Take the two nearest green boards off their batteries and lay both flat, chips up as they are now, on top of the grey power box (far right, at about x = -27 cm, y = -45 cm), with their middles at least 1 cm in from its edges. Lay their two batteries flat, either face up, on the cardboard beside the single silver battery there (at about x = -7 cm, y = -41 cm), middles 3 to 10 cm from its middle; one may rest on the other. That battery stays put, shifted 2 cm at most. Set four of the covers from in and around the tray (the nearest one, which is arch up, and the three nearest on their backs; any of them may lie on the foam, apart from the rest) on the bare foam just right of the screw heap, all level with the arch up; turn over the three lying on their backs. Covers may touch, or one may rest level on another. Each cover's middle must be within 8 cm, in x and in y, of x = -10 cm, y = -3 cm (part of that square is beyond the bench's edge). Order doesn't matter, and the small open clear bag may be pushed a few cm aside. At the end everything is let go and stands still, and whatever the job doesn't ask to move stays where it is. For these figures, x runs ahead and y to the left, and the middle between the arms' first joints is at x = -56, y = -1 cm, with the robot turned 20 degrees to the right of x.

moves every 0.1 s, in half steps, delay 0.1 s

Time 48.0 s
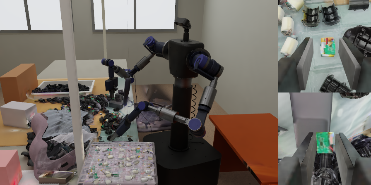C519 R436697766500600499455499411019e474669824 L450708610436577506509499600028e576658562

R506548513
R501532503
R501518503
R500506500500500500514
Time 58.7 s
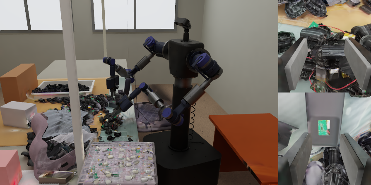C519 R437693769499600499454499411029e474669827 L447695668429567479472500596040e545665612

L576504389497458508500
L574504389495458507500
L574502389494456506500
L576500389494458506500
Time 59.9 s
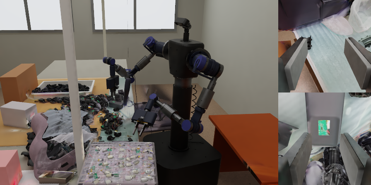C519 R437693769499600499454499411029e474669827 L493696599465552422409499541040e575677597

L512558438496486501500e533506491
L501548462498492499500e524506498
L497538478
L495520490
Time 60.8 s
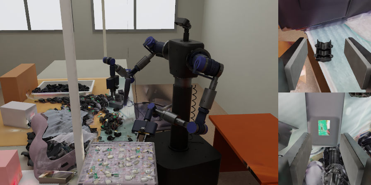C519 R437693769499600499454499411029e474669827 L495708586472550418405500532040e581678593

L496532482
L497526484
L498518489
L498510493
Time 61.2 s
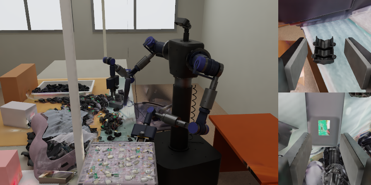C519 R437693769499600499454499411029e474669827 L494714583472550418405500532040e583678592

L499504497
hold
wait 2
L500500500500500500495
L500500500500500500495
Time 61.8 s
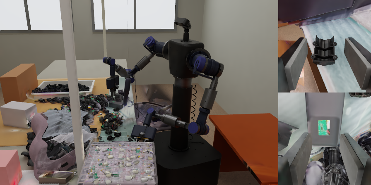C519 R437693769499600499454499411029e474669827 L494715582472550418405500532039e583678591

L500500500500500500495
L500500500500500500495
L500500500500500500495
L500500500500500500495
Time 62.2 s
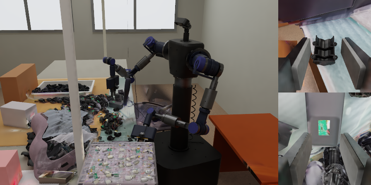C519 R437693769499600499454499411029e474669827 L494715582472550418405500532032e583678591

L500500500500500500495
L500500500500500500495
L500500500500500500495
L500500500500500500495
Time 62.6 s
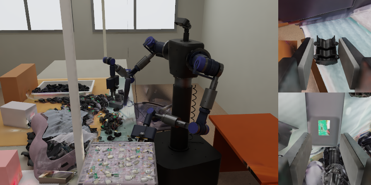C519 R437693769499600499454499411029e474669827 L494715582472550418405500532026e583678591

L500500500500500500495
L500500500500500500495
L500500500500500500495
L500500500500500500507
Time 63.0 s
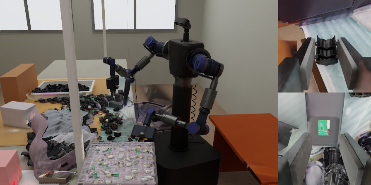C519 R437693769499600499454499411029e474669827 L494715582472550418405500532024e583678592

L503484510
L505470517
L507452539489520483500
L509440558478540467500
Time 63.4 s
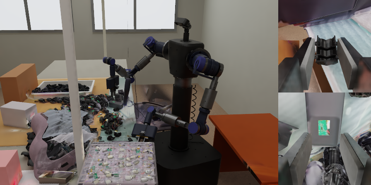C519 R437693769499600499454499411029e474669827 L496711584472550418406504534024e582678592

L504452582468554452500
L499468596459564443500
L494484598453566442500
L494494593448566443500
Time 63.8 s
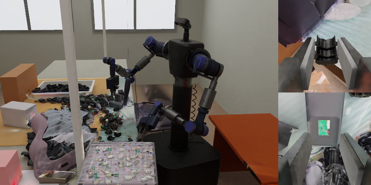C519 R437693769499600499454499411029e474669827 L496702602455542421437547562024e577675591

L493498591443564445500
L493496589442562449500e465488509
L494496587437560452500e464488512
L492498586433560455500
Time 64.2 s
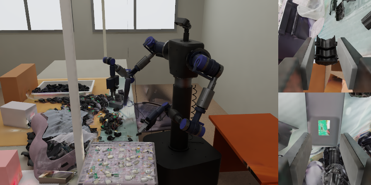C519 R437693769499600499454499411029e474669827 L495702621435533431495588548024e568672592

L493498585428558457500
L493496585426556463500
L491496588422554468500
L493498591419552471500
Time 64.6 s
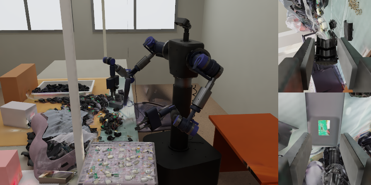C519 R437693769499600499454499411029e474669827 L494702639418523448533594489024e557668595

L494496593416550474500e449480541
L493496595414548479500e449478545
L492500604414546486500
L489502611412544491500
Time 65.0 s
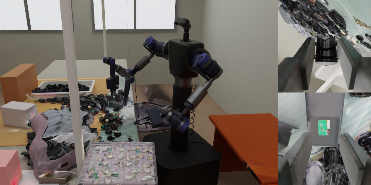C519 R437693769499600499454499411029e474669827 L493702659406514469533557425024e546663604

L478524596420538497500
L465544579430532500500
L465550543455520501500
L471546515480510501500
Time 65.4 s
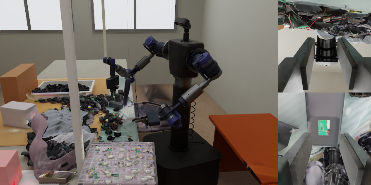C519 R437693769499600499454499411029e474669827 L488708677401506490511507401024e537659617

L480534501491504501500
L487524500
L494512500500500500514
L498504499500500500512
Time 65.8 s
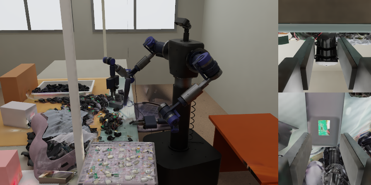C519 R437693769499600499454499411029e474669827 L483714678400504492508500400028e537659619

hold
hold
hold
hold
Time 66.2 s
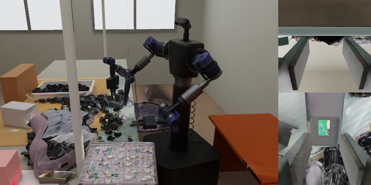C519 R437693769499600499454499411029e474669827 L483714678400504492508500400037e537659618

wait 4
L517472495511498500500
L529444489520498497500
L521446454555494494500
L506458419588488492500
L497476408594484492500
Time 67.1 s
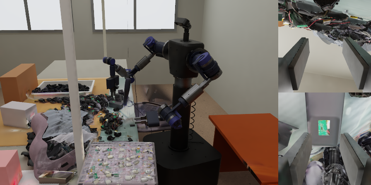C519 R437693769499600499454499411029e474669827 L488706672401510492511530405037e538657609

L490488411594480492500
L489496419594478492500
L490496422592476493500
L491496424592472493500e578500403
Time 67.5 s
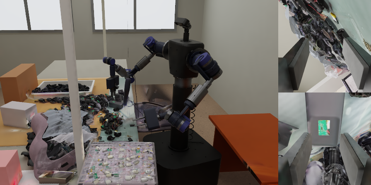C519 R437693769499600499454499411029e474669827 L486703655403523489526584452037e546655584

L491496426592468493500e586500410
L493496425589464494500
L492496427589464496500
L492496427589460496500
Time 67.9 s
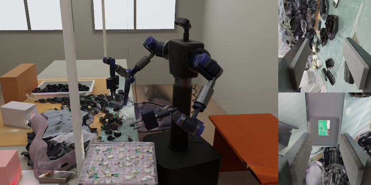C519 R437693769499600499454499411029e474669827 L483702640408536486532592524037e562654567

L493496425587458495500e584494445
L492496423584454497500e590496452
L493498419584450497500
L488498415582448498500
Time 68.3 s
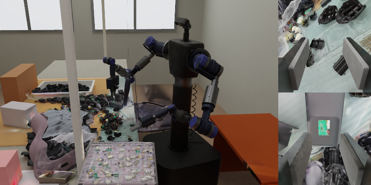C519 R437693769499600499454499411029e474669827 L481701625414548484514554583037e577651556

L486502410580448497500
L480518425560460498500e560496481
L476532442541470498500e545512499
L480538472520484499500
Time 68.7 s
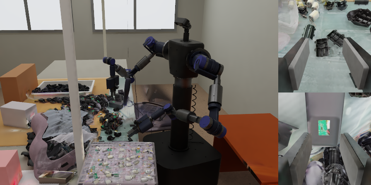C519 R437693769499600499454499411029e474669827 L477702608420557483483505598037e589648549

L482532491
L490516498
L498504499
hold
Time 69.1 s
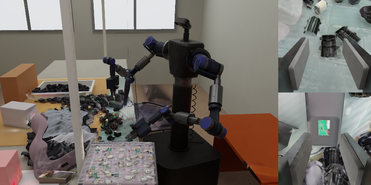C519 R437693769499600499454499411029e474669827 L475708605421559483479500598037e590650551

hold
L490516503
L482532504500498500500
L482532502
L485526501
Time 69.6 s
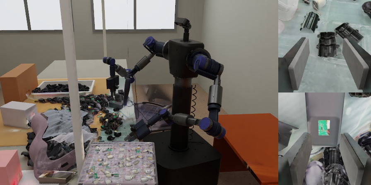C519 R437693769499600499454499411029e474669827 L473712606421559482478500597037e589652552

L489518500
L494510500e509512510
L498504499e510510508
hold
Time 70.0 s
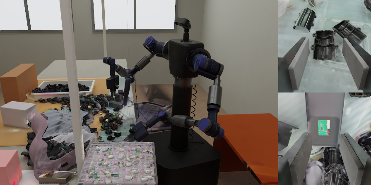C519 R437693769499600499454499411029e474669827 L471715606421558482478500598037e588654554

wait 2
L498500499
L495500496
L497500497500500500495
L498500499500500500495
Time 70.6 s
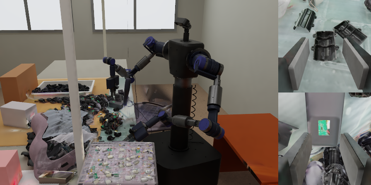C519 R437693769499600499454499411029e474669827 L470715606421558483478500598035e589654554

L500500500500500500495
L500500500500500500495
L500500500500500500495
L501500498500500500495
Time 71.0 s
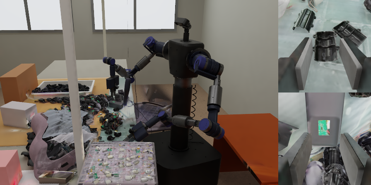C519 R437693769499600499454499411029e474669827 L470715606421558483478499598029e589654554

L500500500500500500495
L500500500500500500495
L500500500500500500495
L500500500500500500495
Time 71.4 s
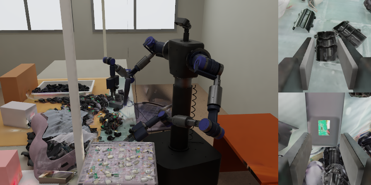C519 R437693769499600499454499411029e474669827 L470715606421558483478499598025e589654554

L500500500500500500495
L508484501500500500507
L518468504
L532450522470522500500
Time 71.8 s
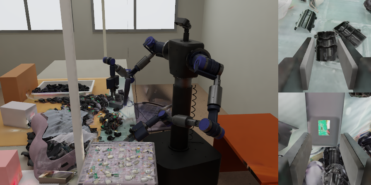C519 R437693769499600499454499411029e474669827 L471713606421558482478500598025e589654554

L542438537439544499500
L539454557421554501500e492502504
L529470566414556503500e487518519
L526490575412552502500
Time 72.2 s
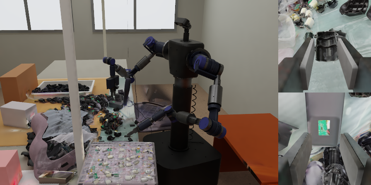C519 R437693769499600499454499411029e474669827 L479703614415550483509546588025e587652553

L523496572409548503500
L518496573405546504500
L516498567405544504500e469526540
L515496569405540504500e474530544
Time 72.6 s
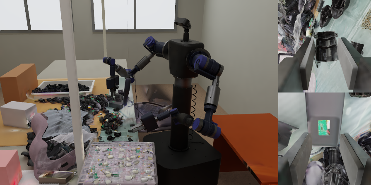C519 R437693769499600499454499411029e474669827 L484702630408537485532590529025e580657560

L518496568402536505500
L518498573402534505500
L516496572402530507500
L518500574399526508500
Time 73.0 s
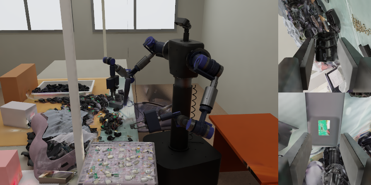C519 R437693769499600499454499411029e474669827 L487702644404524488527583452025e572662570

L516502578399522508500e466530571
L506520579401518509500e469530580
L496542575403516509500
L483550547433510508500
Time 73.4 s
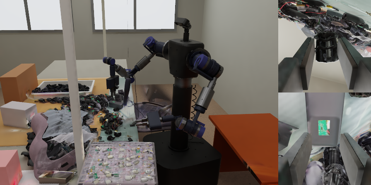C519 R437693769499600499454499411029e474669827 L489705659401510491512526404025e564667584

L472548518464504506500
L478538503484502503500
L487526502
L493512502500500500514
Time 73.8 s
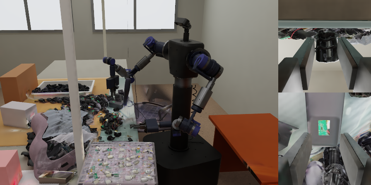C519 R437693769499600499454499411029e474669827 L485714663400504492508501400025e560669593

L497502501500500500512
hold
hold
hold
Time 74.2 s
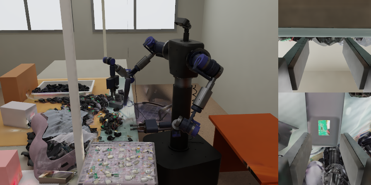C519 R437693769499600499454499411029e474669827 L485715663400504492508501400037e560669593

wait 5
L514474497513496498500
L524446492526492499500
L511448470560480498505
L495462449588470498505
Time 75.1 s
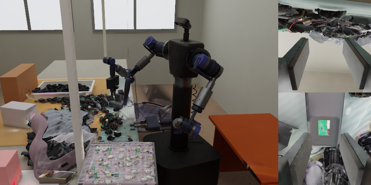C519 R437693769499600499454499411029e474669827 L487708662401506489512518402038e562670591

L486476446594464504500
L480486448595462509500
L481494453591460512500
L480496455591458514500
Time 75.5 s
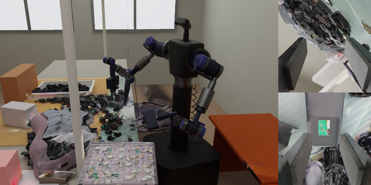C519 R437693769499600499454499411029e474669827 L484703650406516470531576443041e569672590

L482496457589456519500
L482496457587454523500
L483498460585452529500
L483498460583450530500
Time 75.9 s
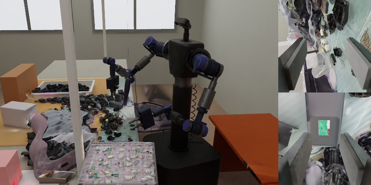C519 R437693769499600499454499411029e474669827 L479701641415527455523596515041e575676595

L481496459579446533500
L482496457578444537500
L481498459573444539500
L480498456572442541500
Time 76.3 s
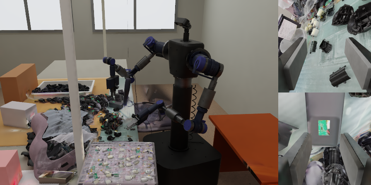C519 R437693769499600499454499411029e474669827 L475700632427537442481570569041e578680605

L477500453569440544500
L475502451566438547500
L474516454553446541500
L473528456543454533500
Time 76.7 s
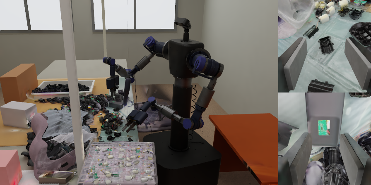C519 R437693769499600499454499411029e474669827 L470702622441547434433518572041e578682615

L481532470522474516500
L487532483505494504500
L495518492
L499504497
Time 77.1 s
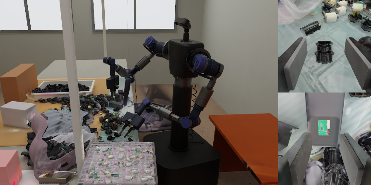C519 R437693769499600499454499411029e474669827 L466707617446550432421499561041e577682619

hold
hold
L496518494500502500500
L492534487
L493534485
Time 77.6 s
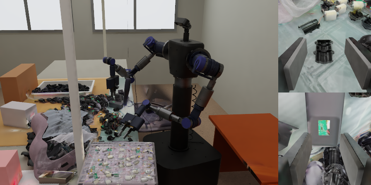C519 R437693769499600499454499411029e474669827 L465709616446550432422499562041e577682618

L491526488
L495518492
L496510494
L499504497
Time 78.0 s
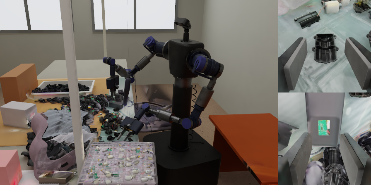C519 R437693769499600499454499411029e474669827 L464714614445550432422499562041e578682617

hold
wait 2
L500500500500502500495
L500502500500502500495
L500500500500500500495
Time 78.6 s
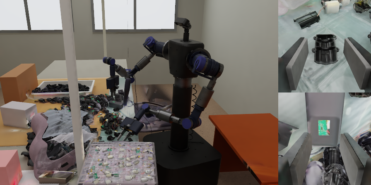C519 R437693769499600499454499411029e474669827 L464715613445549433422499563038e578682616

L500500500500500500495
L500500500500500500495
L500500500500500500495
L499500502500500500495
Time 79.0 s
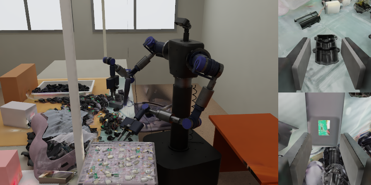C519 R437693769499600499454499411029e474669827 L464715613445549432422499563032e578682616

L500500500500500500495
L500500500500500500495
L500500500500500500495
L500500500500500500495
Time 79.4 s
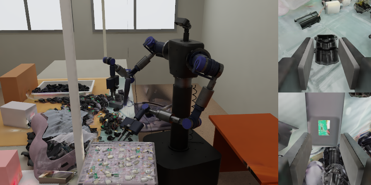C519 R437693769499600499454499411029e474669827 L464715613445549432422499563026e578682616

L500500500500500500495
L500500500500500500495
L500500500500500500495
L506486506500500500507
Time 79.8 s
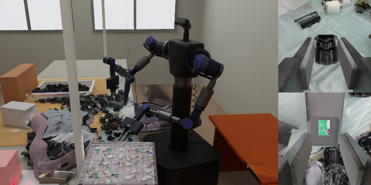C519 R437693769499600499454499411029e474669827 L464715613445549432422499563024e578682616

L510470514
L517458523477524481500
L523454530455548465500
L529462532443556458500
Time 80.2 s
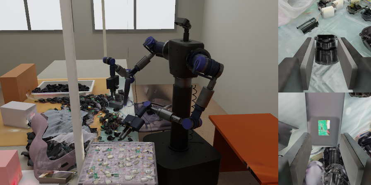C519 R437693769499600499454499411029e474669827 L466709617442548434431514571024e578682614

L529470532437558456500
L529480532433558456500
L529486532430558460500
L529490532424556462500
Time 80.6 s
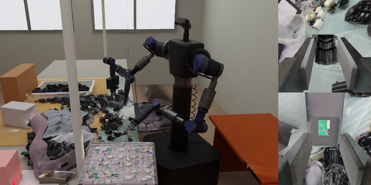C519 R437693769499600499454499411029e474669827 L472703624429539442478566571024e581680601

L530492530424554464500
L527496531421552467500
L527498531417550470500
L527498531416548474500
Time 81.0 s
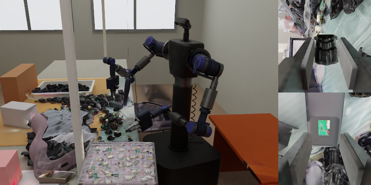C519 R437693769499600499454499411029e474669827 L479702631416529454522595521024e580676589

L527498531415546476500
L529498532411542481500
L530498534410542484500
L529504538409540488500
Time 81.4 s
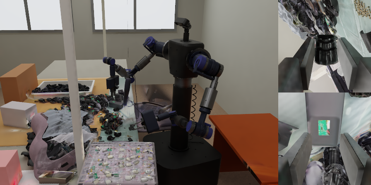C519 R437693769499600499454499411029e474669827 L485702639407519468533580450024e576671581

L526510539407538492500e486486484
L516526538406534496500e483490494
L505542534406532500500
L489546519435522502500
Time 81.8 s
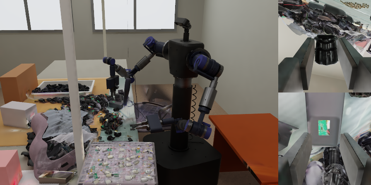C519 R437693769499600499454499411029e474669827 L490706647401508486516524404024e572667578

L479544505465510502500
L483532500485504501500
L487522502
L494512500500500500514
